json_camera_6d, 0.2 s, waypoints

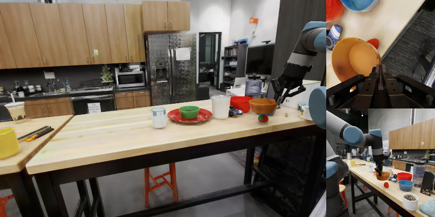R 519 -40 700, -13 88 45, 73 39 -55, 3. Camera 327, -6 -96 -29
{"arm": {"position": [0.519, -0.040, 0.700], "rotation": [0.666, -0.256, 0.700, 0.733, 0.395, -0.554], "gripper": 0.003}}

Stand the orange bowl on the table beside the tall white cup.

{"arm": {"position": [0.438, -0.023, 0.716], "rotation": [0.668, -0.248, 0.702, 0.731, 0.394, -0.557], "gripper": 0.000}}
